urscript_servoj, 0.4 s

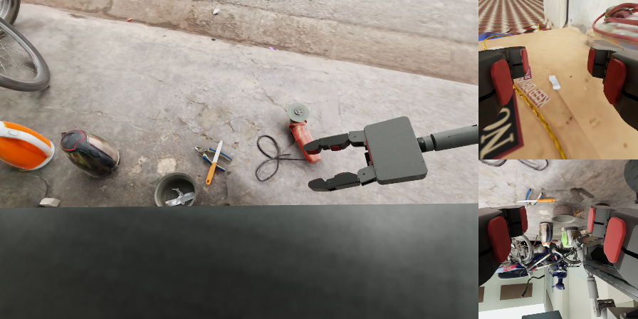R joints 148 -28 -15 68 -17 62 51, 423 -243 252, 0 85 -53, -100 1 1, 106. L joints -94 -80 83 -15 -143 -79 22, -112 792 37, -75 57 -35, 62 78 -4, 106. Torso joints 30. Base. Camera 139 1 947, 41 -1 -91, -1 -100 0
servoj([2.5794, -0.4947, -0.2563, 1.1954, -0.2993, 1.0806, 0.8988]) # right
rq_move(0) # right
servoj([-1.6486, -1.3898, 1.4470, -0.2681, -2.4904, -1.3836, 0.3799]) # left
rq_move(0) # left
set_torso([0.030])
set_base([0.000, 0.000, 0.0000])

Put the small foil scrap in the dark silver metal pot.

servoj([2.5872, -0.4870, -0.2547, 1.2076, -0.3058, 1.0800, 0.9105]) # right
servoj([-1.6485, -1.3898, 1.4492, -0.2679, -2.4943, -1.3814, 0.3799]) # left
set_torso([0.028])
set_base([0.000, 0.000, -0.0002])
